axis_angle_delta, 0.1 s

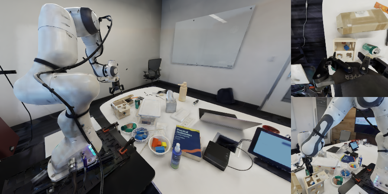R 420 412 224, -1 0 -100, 100 -9 0, 88. Camera -17 -457 660, 62 65 -44, 71 -70 -2

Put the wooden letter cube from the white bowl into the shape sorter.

done
